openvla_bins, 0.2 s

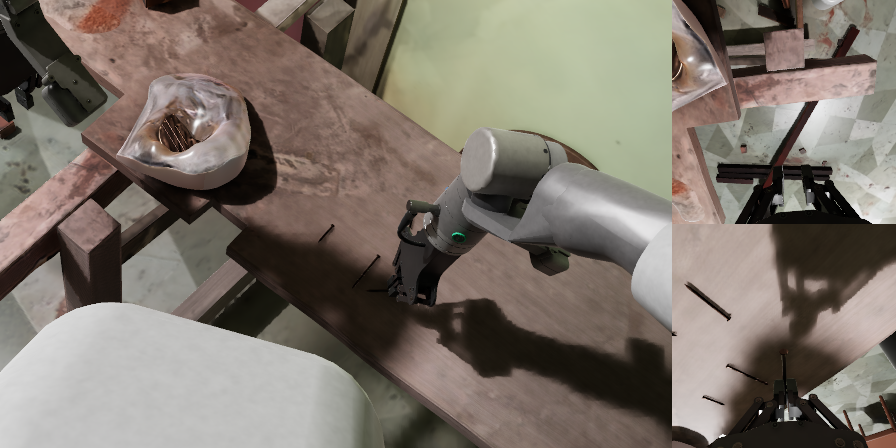R 68 72 952, -34 47 81, 8 88 -48, 3. L -336 -124 896, -17 49 86, -62 62 -47, 18. Camera 876, 17 -49 -86

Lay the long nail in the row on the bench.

125 127 130 138 103 84 0 128 128 128 128 128 128 65
